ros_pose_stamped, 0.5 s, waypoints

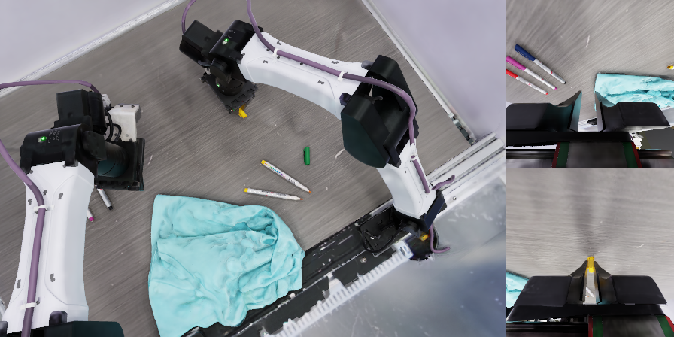R 414 -118 38, 17 2 -98, 10 -99 0, 13. L 366 160 95, 8 -8 -99, -56 -82 2, 29. Camera 157 2 752, 16 -10 -98, -53 -85 0
right_pose: {position: {x: 0.4139, y: -0.1176, z: 0.0383}, orientation: {x: -0.995, y: -0.050, z: -0.087, w: 0.005}}
right_gripper: {position: 0.0130}
left_pose: {position: {x: 0.3660, y: 0.1599, z: 0.0951}, orientation: {x: 0.954, y: -0.295, z: 0.049, w: 0.026}}
left_gripper: {position: 0.0293}

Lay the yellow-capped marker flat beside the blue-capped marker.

right_pose: {position: {x: 0.4234, y: -0.1501, z: 0.1519}, orientation: {x: -0.989, y: -0.033, z: -0.146, w: 0.007}}
right_gripper: {position: 0.0000}
left_pose: {position: {x: 0.3065, y: 0.0442, z: 0.1077}, orientation: {x: 0.733, y: -0.669, z: 0.061, w: 0.105}}
left_gripper: {position: 0.0305}
